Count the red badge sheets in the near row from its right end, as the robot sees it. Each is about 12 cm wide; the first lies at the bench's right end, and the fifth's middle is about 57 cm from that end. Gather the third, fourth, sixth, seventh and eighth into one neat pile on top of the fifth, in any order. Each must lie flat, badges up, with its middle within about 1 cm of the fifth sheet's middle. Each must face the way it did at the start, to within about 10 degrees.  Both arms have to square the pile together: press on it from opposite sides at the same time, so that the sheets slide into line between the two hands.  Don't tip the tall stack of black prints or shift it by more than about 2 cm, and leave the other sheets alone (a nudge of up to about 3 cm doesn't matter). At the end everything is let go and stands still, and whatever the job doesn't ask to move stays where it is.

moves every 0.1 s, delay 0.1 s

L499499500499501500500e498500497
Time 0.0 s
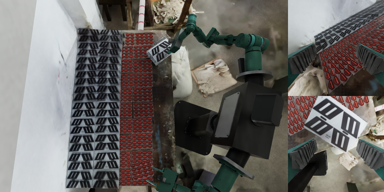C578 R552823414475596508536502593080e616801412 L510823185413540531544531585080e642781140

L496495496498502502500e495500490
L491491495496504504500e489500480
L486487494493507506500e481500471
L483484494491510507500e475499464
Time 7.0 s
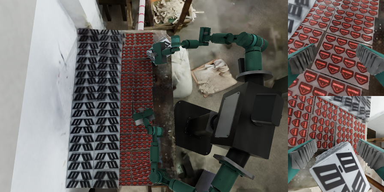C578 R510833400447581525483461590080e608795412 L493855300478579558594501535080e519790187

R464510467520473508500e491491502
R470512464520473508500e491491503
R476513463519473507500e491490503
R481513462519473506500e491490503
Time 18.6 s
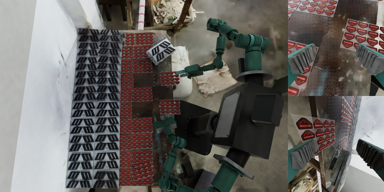C578 R569843366415553495447415497079e636786437 L529855283482581555596502529080e532801172

L431517467501498499500e473476463
L433509467502496499500e477476465
L440503470503495501500e482478471
L452498476503496501500e488482477
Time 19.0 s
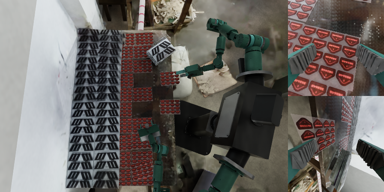C578 R569843366415553495447415497079e636786437 L501862269481580556595501532080e522792158

L471498484502498501500e493489486
L489499495e498496495
L498499500
L500499500
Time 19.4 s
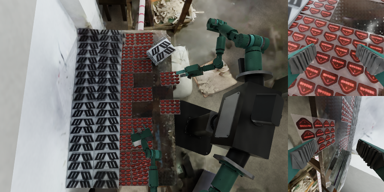C578 R569843366415553495447415497079e636786437 L490862263478579557594501535080e519788152

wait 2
R502506501
R504510501
R505511501
R505512501e495499499
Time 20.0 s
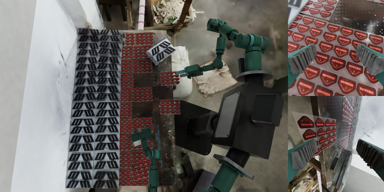C578 R570846367415552495448415497079e637786437 L490862263478579557594501535080e519788152

R505512501e493499499
R504510500500499500500
R505511500
R505511501
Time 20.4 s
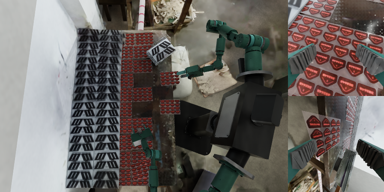C578 R572851367415552495448415497079e636787437 L490862263478579557594501535080e519788152

R505511501
R504512501500499500500e495501498
R501512500e493500498
R498511499
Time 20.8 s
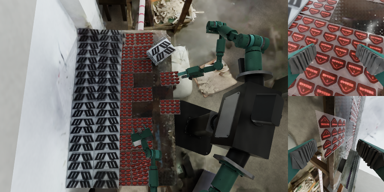C578 R574856368416553494447415497079e636788436 L490862263478579557594501535080e519788152

R495510499
R492508499
R490507499500499500500
R489506499
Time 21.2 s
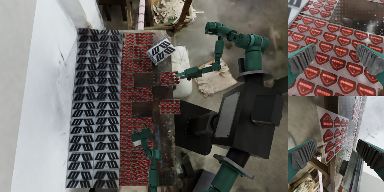C578 R572860367415553493447415496079e635789434 L490862263478579557594501535080e519788152

R489506499
R489506499
R494501499500499500460e490498499
R499496500500499500460e492496501
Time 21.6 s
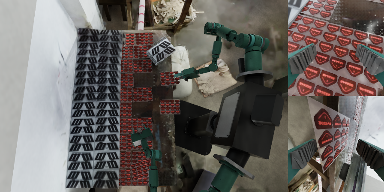C578 R567863367415553493447415496075e632789434 L490862263478579557594501535080e519788152

R500492500500500501460
R500489500500500502460
R500485500500500503460
R499482500500500504464
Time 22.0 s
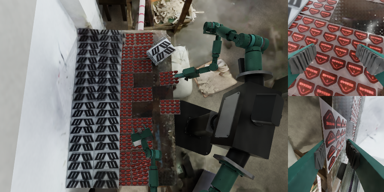C578 R567859367414551492449414496030e631788434 L490862263478579557594501535080e519788152

R499479500499500506476
R500476500499500507487
R501475500500500506500
R501475500500500506500e496497502
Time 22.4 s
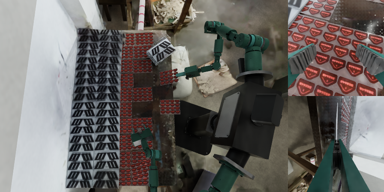C578 R566849367410543492457410497002e632787436 L490862263478579557594501535080e519788152

R500479500499500506500e494497501
R499483500499500505500
R500491499
R500498500
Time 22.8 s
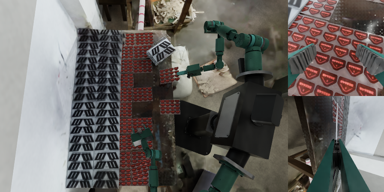C578 R566841367407536492464407498002e631786436 L490862263478579557594501535080e519788152

hold
hold
R493503495501500501499e498504496
R474510482503499502499e491513484
R450516467503498502499e483522471
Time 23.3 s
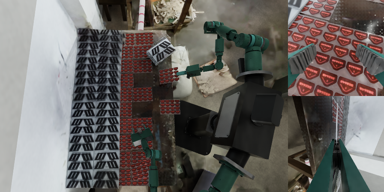C578 R564842365407535492465406496002e630788434 L490862263478579557594501535080e519788152

R431516457503499502499e476527459
R421512451e471527449
R420506449498501500499e470523445
R429500452496502498499e473517447
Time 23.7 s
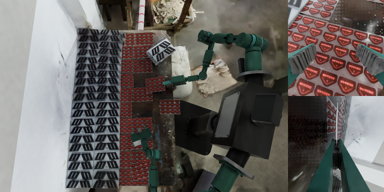C578 R534848347406534492467406492002e620798417 L490862263478579557594501535080e519788152

R446497460495501498499e478510457
R468496475496500499499e487504474
R489498491e495501490
R498500498
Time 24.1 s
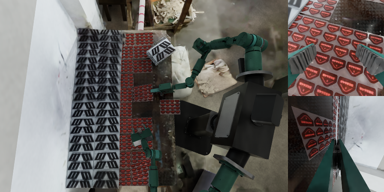C578 R514847333407535492465406497002e612802401 L490862263478579557594501535080e519788152

hold
hold
hold
R500505500
R499511500
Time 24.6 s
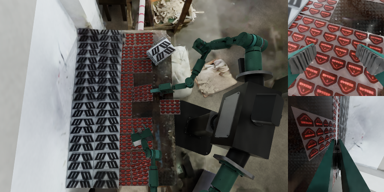C578 R514847333407535492465406497002e612802401 L490862263478579557594501535080e519788152

R499512499500501500540
R499512499500501500540
R499507499500500500540
R498502500500500500540
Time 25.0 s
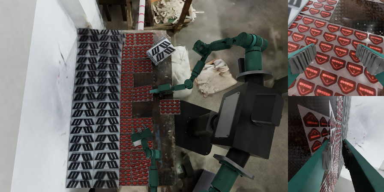C578 R513853332407535492465406497027e613803398 L490862263478579557594501535080e519788152

R497500500500500500540
R497500500500500500536
R497500500500500500524
R497500500500500500513
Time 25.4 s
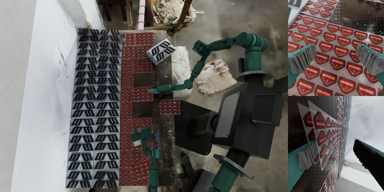C578 R513853332407535492465407497072e612803398 L490862263478579557594501535080e519788152

R497501499500500493500
R496503499501500486500
R494502500501500484500
R495503500500500484500
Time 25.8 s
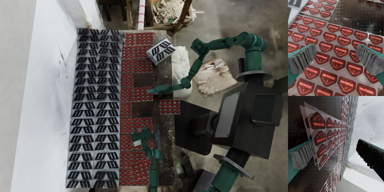C578 R511855332413548492452413496079e606799398 L490862263478579557594501535080e519788152

R498503500500500485500
R501503500501500485500
R507501501501501491500
R511498501
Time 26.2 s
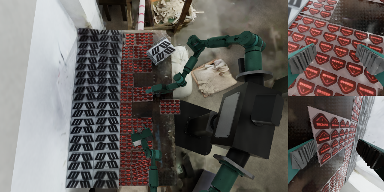C578 R511856332425566494434425495079e597792400 L490862263478579557594501535080e519788152

R513493501
R512487502
R518472496
R524459490
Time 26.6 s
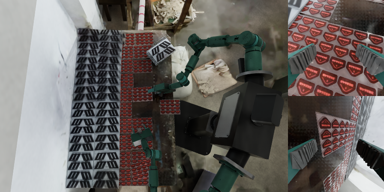C578 R517851332426567494433426495079e597792401 L490862263478579557594501535080e519788152

R513474494
R502495499
hold
hold
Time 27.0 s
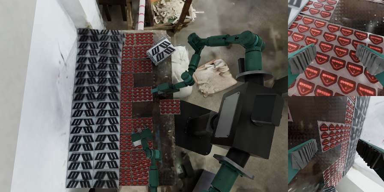C578 R522842330426567494433426495079e596790402 L490862263478579557594501535080e519788152

hold
R507504497e502503498
R524516490503500499500e505509488
R545526480505501499500e509517475
R560526471505501501500e513522465
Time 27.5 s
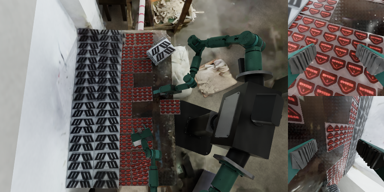C578 R529847327426567497433426493079e598793398 L490862263478579557594501535080e519788152

R567517465504501504500e517523459
R567503463501501507500e519522455
R562490463497501509500e520518457
R553482467495501510500e519514461
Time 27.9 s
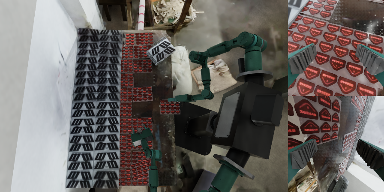C578 R554852315422563501437423492079e604802383 L490862263478579557594501535080e519788152

R540480474494501509500e516509469
R523486484495501505500e510505481
R508494493e503502493
R501499499
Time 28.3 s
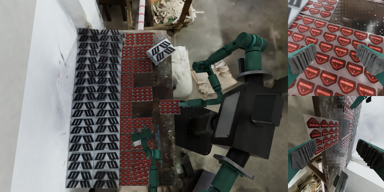C578 R572846305416554498446416499079e611806370 L490862263478579557594501535080e519788152

hold
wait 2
R501505500
R501510501
R501512500
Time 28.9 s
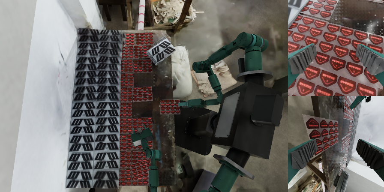C578 R571846305415553498447415500079e611806370 L490862263478579557594501535080e519788152

R501512501
R501512501
R501512501
R501512500
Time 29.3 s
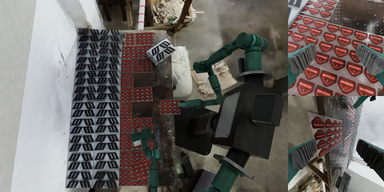C578 R572851305415553498447415500079e613807371 L490862263478579557594501535080e519788152

R501512500
R500512501e509504502
R498512500e508504502
R495510500
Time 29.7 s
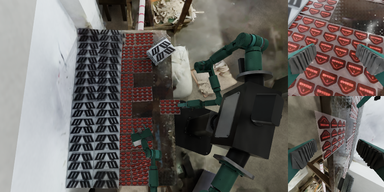C578 R572856305415553498447415500079e615808372 L490862263478579557594501535080e519788152

R492508500
R490507500
R489506500
R489506500
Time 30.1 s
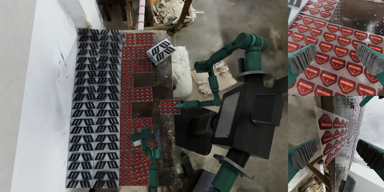C578 R569861305415553498447415499079e615808372 L490862263478579557594501535080e519788152

R490506500
R494501500500500501460
R499496501500500500460
R500492500500500501460
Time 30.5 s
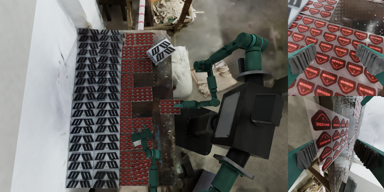C578 R566862305415553498447415500064e614808372 L490862263478579557594501535080e519788152

R500489500500500502460
R500485500500500503460
R499483500500500504464
R499479500500500506475
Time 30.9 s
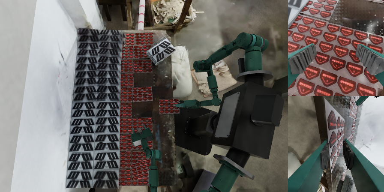C578 R566857305413550498450413500019e613807372 L490862263478579557594501535080e519788152

R500475500500500507487
R500474499500500507500
R500475500500500507500e503501499
R500479500500500506500e504502500
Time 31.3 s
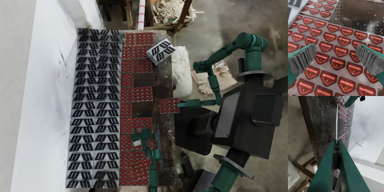C578 R565846305409541498459409500002e613807371 L490862263478579557594501535080e519788152

R500483499500500504500
R500491500
R500498500
hold
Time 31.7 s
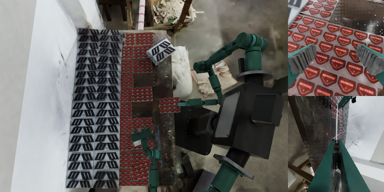C578 R565840305407536499464407500002e613807371 L490862263478579557594501535080e519788152

hold
R493502501500499501499e495498503
R476509506500497502499e482491513
R455515515501494502499e466481524
R437518526503494502499e455470532
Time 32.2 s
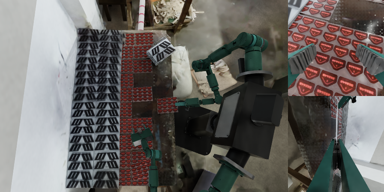C578 R558843306406535495465406499002e607804375 L490862263478579557594501535080e519788152

R425515539502496501499e453461535
R421508549501499499499e456455537
R426501553500502499499e463455533
R440495546499503499499e473462525
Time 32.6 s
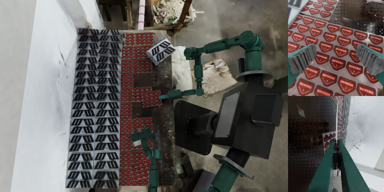C578 R527849323407535491465406496002e589788389 L490862263478579557594501535080e519788152

R464494530e485476516
R486496512e495491506
R498500502
hold
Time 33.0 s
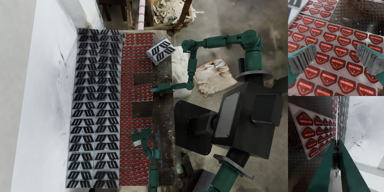C578 R513847334407535493465406497002e583779395 L490862263478579557594501535080e519788152

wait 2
R500505500499501500499
R499511500
R499513499500501500540
R499513499500501500540
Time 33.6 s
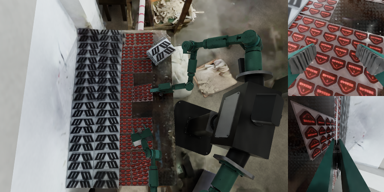C578 R513850334407535494465406498006e584781394 L490862263478579557594501535080e519788152

R499507499500501500540
R499502500500500500540
R498500499500500500540
R497500500500500500536
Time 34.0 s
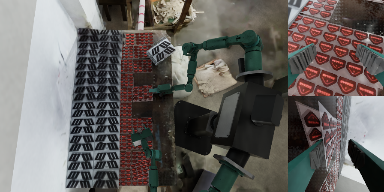C578 R513853333407536494464407498044e585782392 L490862263478579557594501535080e519788152

R497500501500500500524
R497500500500500500513
R496501500500500493500
R495503500501500486500
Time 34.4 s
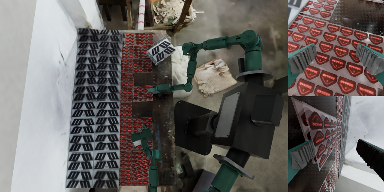C578 R512853333408538494462407498079e584781393 L490862263478579557594501535080e519788152

R494502500501500485500
R495503500501500484500
R498503501500501484500
R501503500500501485500
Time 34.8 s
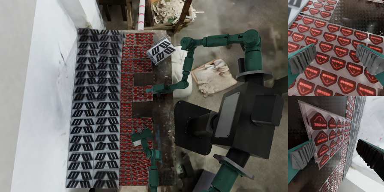C578 R510855333419559495441419497079e578772395 L490862263478579557594501535080e519788152

R507501500500500492500
R511498501
R513493501
R513487501
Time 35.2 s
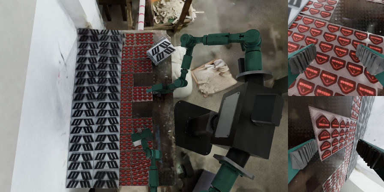C578 R514854333426567495434425497079e576766397 L490862263478579557594501535080e519788152

R509475512
R505464523
R500477516
R499495505
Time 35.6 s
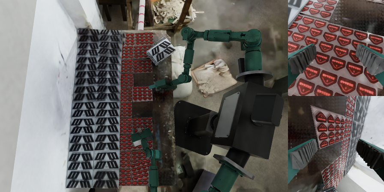C578 R517844339425566495434425497079e575760403 L490862263478579557594501535080e519788152

hold
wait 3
R491501505499503501500e502503500
R468504522498509505500e508513504
R447509548498516508500e515524509
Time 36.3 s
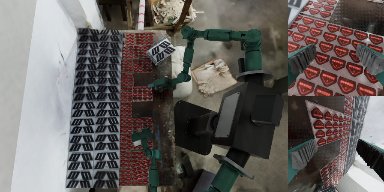C578 R513844341424565497435424500079e576761405 L490862263478579557594501535080e519788152

R443516575500520509500e521529512
R454521591502520508500e523528513
R472522588504517506500e520523511
R488516560504511503500e513515507
